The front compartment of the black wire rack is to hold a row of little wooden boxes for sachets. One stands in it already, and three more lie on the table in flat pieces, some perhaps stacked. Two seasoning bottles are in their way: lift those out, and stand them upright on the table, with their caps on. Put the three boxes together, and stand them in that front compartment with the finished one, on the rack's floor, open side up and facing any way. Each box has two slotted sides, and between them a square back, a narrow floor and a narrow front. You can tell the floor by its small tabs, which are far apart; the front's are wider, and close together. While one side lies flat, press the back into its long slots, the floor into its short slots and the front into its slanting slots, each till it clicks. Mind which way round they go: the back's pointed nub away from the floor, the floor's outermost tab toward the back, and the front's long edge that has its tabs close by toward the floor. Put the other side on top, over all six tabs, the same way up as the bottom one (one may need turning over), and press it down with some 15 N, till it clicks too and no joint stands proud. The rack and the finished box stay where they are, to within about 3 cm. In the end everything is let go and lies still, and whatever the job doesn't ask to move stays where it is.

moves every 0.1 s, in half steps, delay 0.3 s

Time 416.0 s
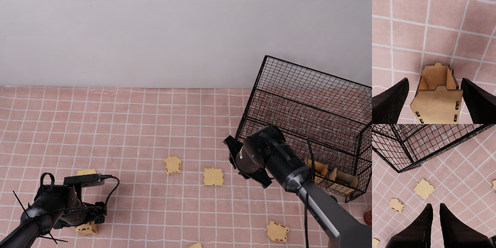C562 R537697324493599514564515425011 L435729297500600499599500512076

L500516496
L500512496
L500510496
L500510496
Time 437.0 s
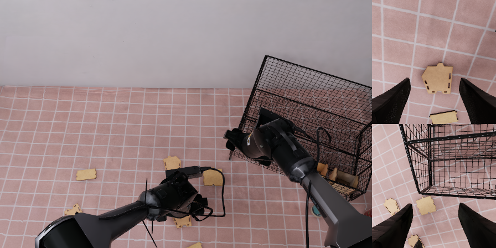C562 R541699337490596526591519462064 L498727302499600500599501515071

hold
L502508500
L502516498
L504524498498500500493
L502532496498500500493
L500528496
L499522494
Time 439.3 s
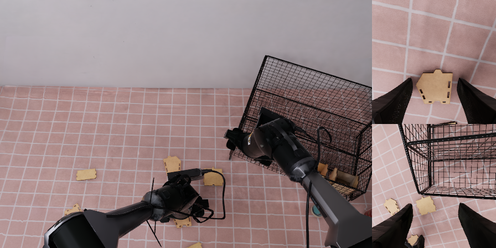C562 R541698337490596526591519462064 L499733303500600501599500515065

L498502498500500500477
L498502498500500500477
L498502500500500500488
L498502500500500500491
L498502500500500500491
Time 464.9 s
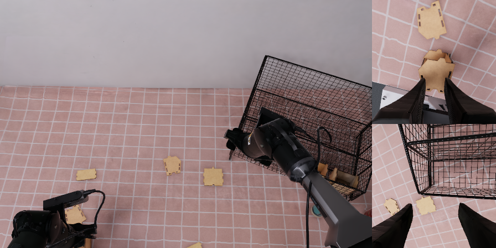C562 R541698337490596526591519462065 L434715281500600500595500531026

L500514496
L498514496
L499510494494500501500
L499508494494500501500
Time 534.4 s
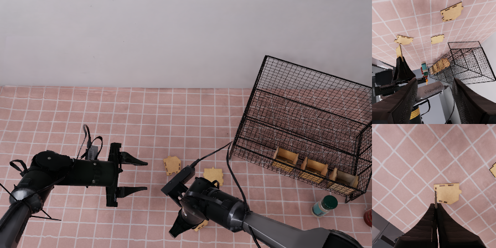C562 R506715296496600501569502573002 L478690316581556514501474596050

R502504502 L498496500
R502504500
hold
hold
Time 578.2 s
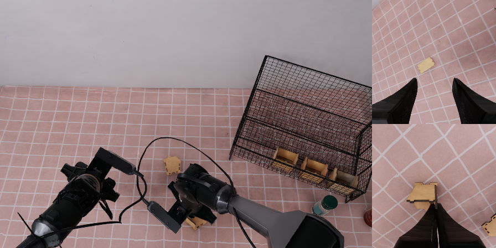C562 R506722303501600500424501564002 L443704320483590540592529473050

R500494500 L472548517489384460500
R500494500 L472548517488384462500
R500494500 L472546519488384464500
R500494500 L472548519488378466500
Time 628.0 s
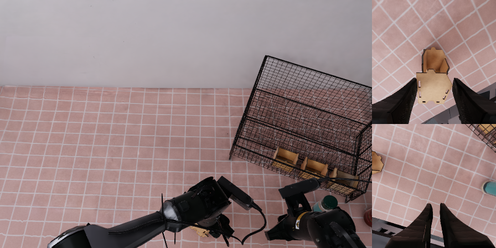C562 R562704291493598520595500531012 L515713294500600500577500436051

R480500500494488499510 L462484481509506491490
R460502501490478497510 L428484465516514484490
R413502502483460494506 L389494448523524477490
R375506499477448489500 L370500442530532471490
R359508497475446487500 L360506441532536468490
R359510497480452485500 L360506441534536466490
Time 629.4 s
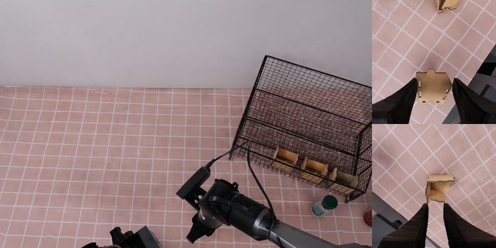C562 R513708292498600501566501575021 L477719276531593520555500417051

R496522498 L498504498
R498514496 L498506498
R499510494 L498504498
R499508494
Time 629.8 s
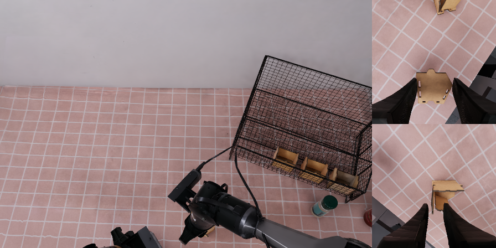C562 R511712292498600501565501576021 L477720276532592521555500416051

R499510494
R499508494
R498506496
R500504498
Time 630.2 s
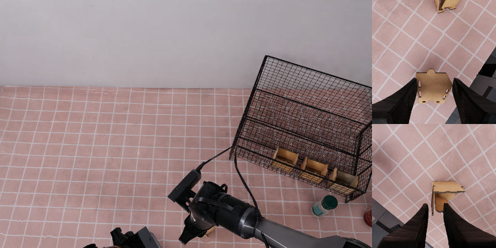C562 R511712292498600501565501576021 L477720276532593521555500416051

hold
hold
hold
R500502498
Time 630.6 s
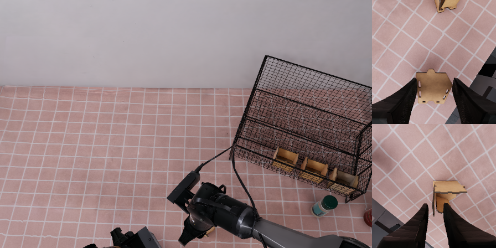C562 R511713292499600500565500576021 L477720276532593521555500416051

R498506498
R498510498
R498514498
R500516500
R500518502
R498514502
R498512502
R500506502
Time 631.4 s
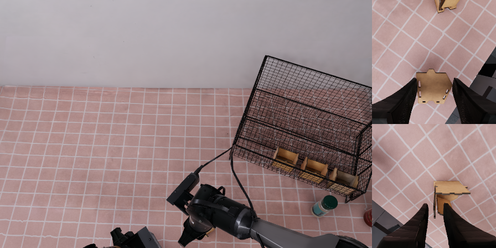C562 R511715291500600500565500576021 L477720276532593521555500416051

R500504500
hold
hold
hold
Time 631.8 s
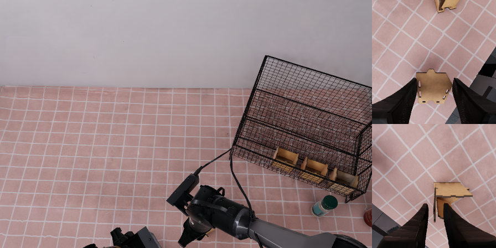C562 R511717291500600500565500576021 L477720276532593521555500416051

R500504502
R500506502
R500510502
R500514500
R500516500
R500518502
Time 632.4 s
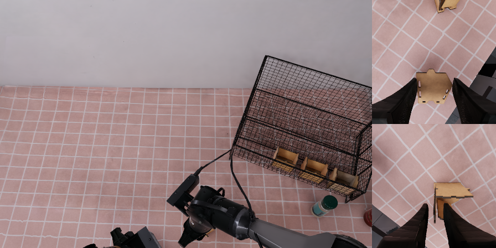C562 R511717291500600500565500576021 L477720276532593521555500416051

R498518502
R498516502
R500514502
R500512500
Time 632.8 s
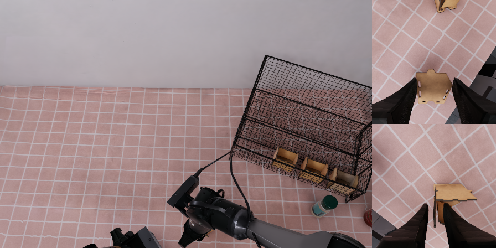C562 R511720291500600500565500576021 L477720276532593521555500416051

R500508500
hold
hold
hold
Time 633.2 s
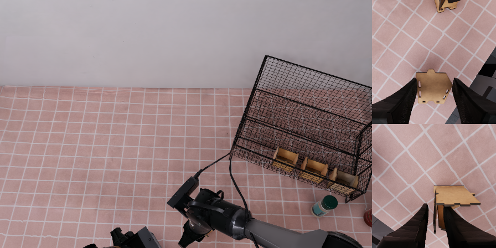C562 R511722291500600500565500576021 L477720276532593521555500416051

hold
R500500500500500500478
R500500500500500500479
R502500502500500500491
hold
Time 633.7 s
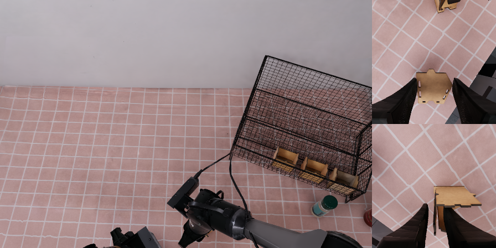C562 R511722292500600500565500576015 L477720276532593521555500416051

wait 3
R502500502
R502500502498500498499
R500500500497500496499
R500500500495500493499
R498500502493500493499
R498500500495500493499
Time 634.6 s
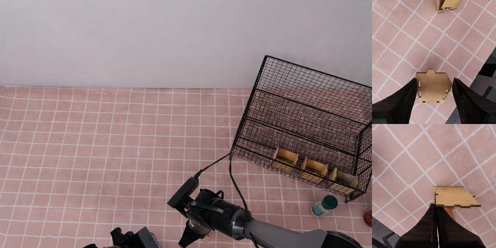C562 R511722292500600500565500576002 L477720276532593521555500416051

R500500500495500495499
hold
hold
R500502500498500500514
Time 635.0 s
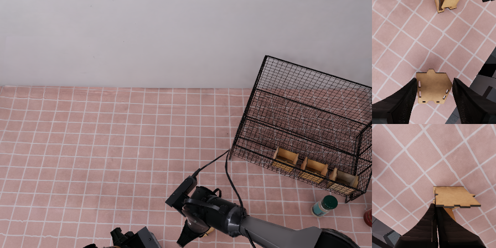C562 R511722292503600498565500576002 L477720276532593521555500416051

R500502500500502502507
R500500500503500504500
R500496498505500507500
R500496498507500507500
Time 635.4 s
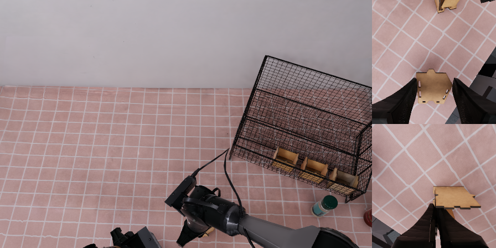C562 R511723292504600497564500577010 L477720276532593521555500416051

R496492500507500509500
R494488501507500509500
R496488502505500507500
R496488500505500505500
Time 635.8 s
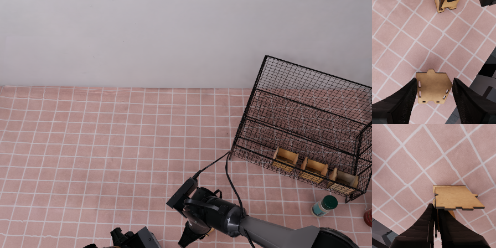C562 R511724291503600497564500577007 L477720276532593521555500416051

R496490500
R496492500
R498494502
hold
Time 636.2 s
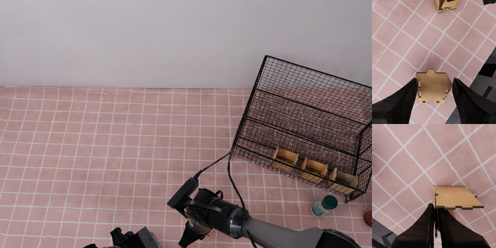C562 R511723291501600499565500576007 L477720276532593521555500416051

hold
hold
hold
hold
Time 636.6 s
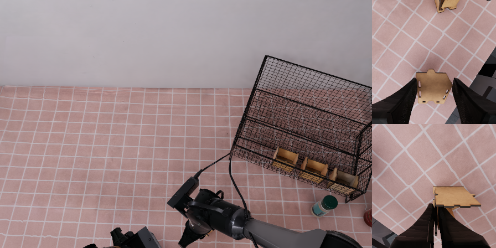C562 R511722292500600500565500576007 L477720276532593521555500416051

R502500500502500502500
R502500498502500504500
R502500498503500506500
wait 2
R500500502502500500493
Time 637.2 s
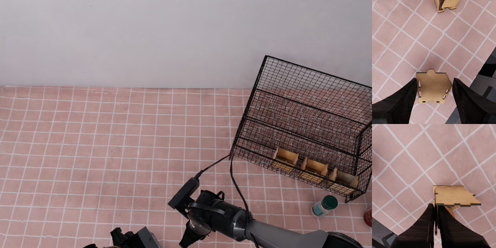C562 R511722291499600501565500576007 L477720276532593521555500416051

R500500502500500500493
hold
hold
hold
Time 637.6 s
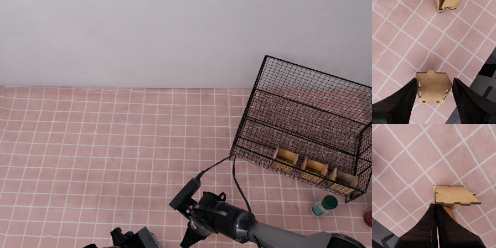C562 R511722291498600502564500576002 L477720276532593521555500416051

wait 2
R498500500497500496499
R498500502493500493499
R500502502491502491499
R502506498488502486499
R504506498489500489499
R504506498491500491499
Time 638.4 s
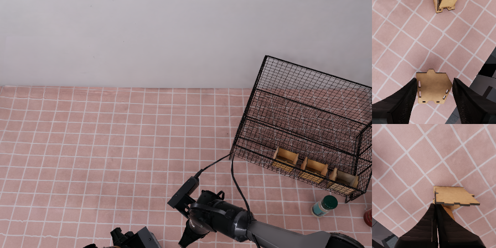C562 R510722292498600502564500576002 L477720276532593521555500416051

R506506497493500493499
R506506499495500495499
R506506499497500496514
R504504498496500498507
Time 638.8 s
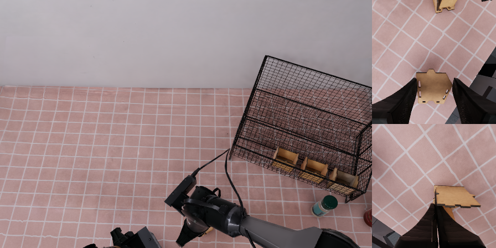C562 R510722292502600499564500576002 L477720276532593521555500416051

R504504498
hold
hold
hold
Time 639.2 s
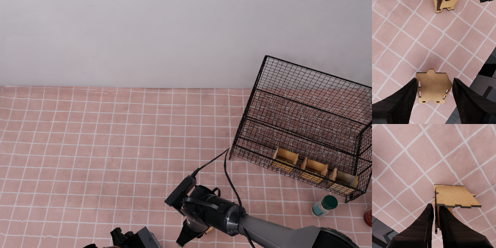C562 R511722292503600497564500576007 L477720276532593521555500416051

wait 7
R500500500500500500505
R500500500500500500505
hold
hold
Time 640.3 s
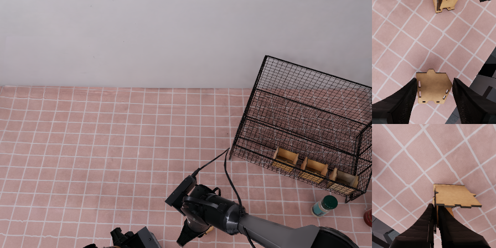C562 R511723292504600496564500576007 L477720276532593521555500416051

hold
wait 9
R500500500500500500489 L474498501502492496490
R498500500500500500489 L448494500507484491490
L430494500512478485490
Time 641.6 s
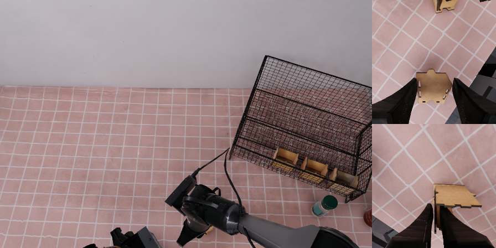C562 R511723292504600496564500576011 L477720276532593521555500416051

R498500498 L428494499516476482490
R496500498 L453496502512482487490
R496498498 L479496504507490493490
R497498496 L497492508504496497490
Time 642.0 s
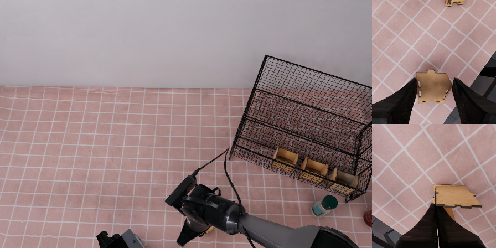C562 R511723292504600496564500576002 L467720275535589528563500422051

R498496496 L499494506
R497496492 L499496506
R493494489 L500496504
R490494487 L500498504
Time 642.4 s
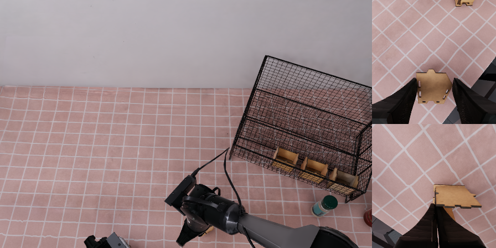C562 R511722292504600496564500576002 L465720275536588531566500425051

R486494484
R484496484
R484496484498502500499
R487498490495504495499
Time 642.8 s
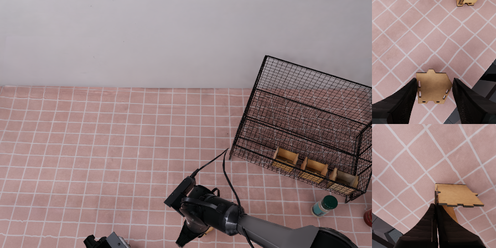C562 R510722291504600496564500577002 L464720275536588532566500425051

R491500495493506491499
R494502499491508489499
R496502500491508489499
R498502500491508489499
